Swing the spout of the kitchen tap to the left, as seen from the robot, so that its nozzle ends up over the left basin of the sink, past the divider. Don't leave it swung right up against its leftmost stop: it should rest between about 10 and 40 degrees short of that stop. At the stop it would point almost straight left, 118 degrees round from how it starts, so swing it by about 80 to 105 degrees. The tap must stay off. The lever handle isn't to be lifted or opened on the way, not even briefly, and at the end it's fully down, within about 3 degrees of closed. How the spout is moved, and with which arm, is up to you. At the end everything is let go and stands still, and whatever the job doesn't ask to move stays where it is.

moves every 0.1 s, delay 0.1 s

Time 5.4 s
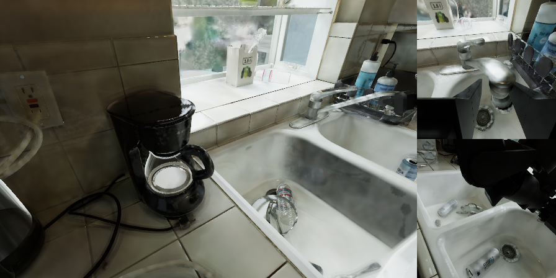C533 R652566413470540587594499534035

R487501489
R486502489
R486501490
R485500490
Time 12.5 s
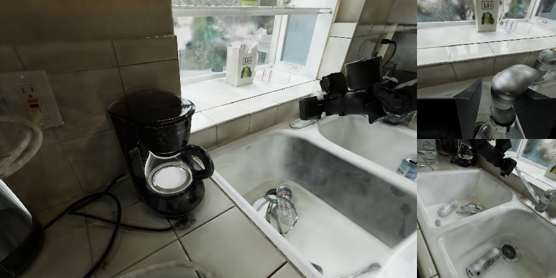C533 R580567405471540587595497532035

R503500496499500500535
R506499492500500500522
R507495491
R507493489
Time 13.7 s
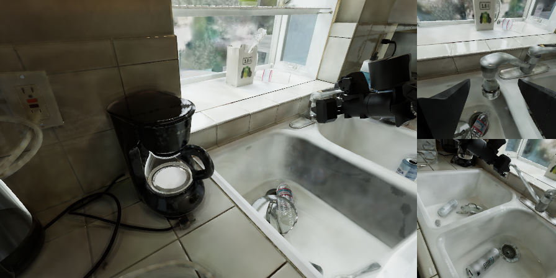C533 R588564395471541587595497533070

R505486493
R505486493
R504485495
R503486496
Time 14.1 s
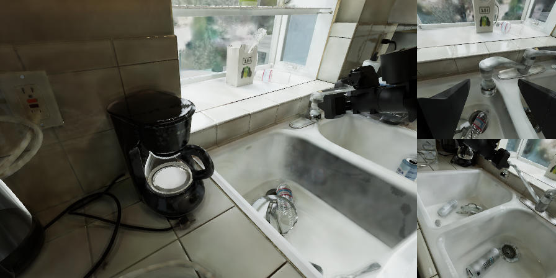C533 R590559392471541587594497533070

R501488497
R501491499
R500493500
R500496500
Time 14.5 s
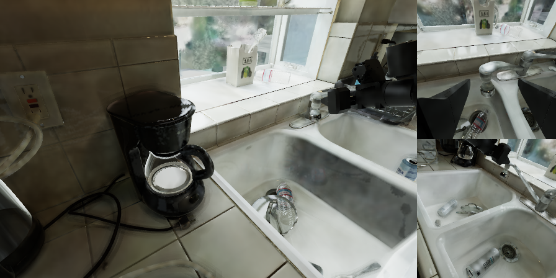C533 R590556391471541587595497533070

R500497500
R500498500
R500497500
R500497500
R500498500
hold
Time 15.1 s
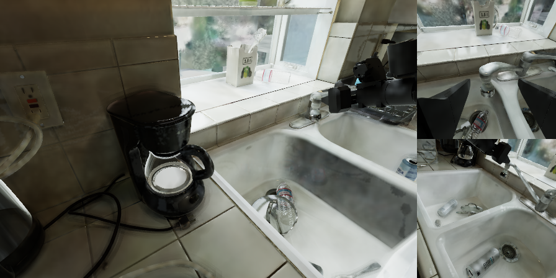C533 R590555391471540587595497533070

hold
hold
hold
hold
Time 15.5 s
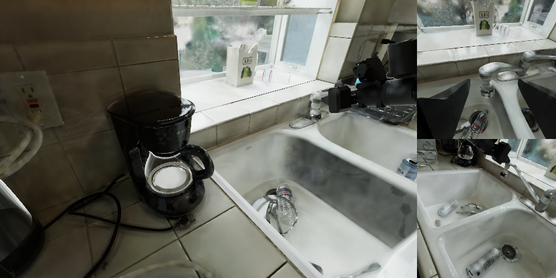C533 R590555391471540587595497533070

hold
hold
hold
hold
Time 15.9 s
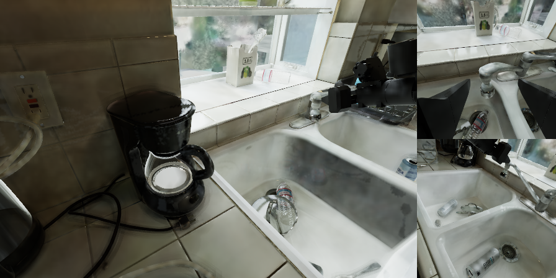C533 R590555391471540587595497533070

hold
hold
hold
hold
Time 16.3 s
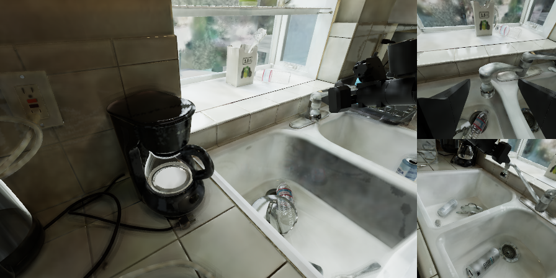C533 R590555391471540587595497532070

done
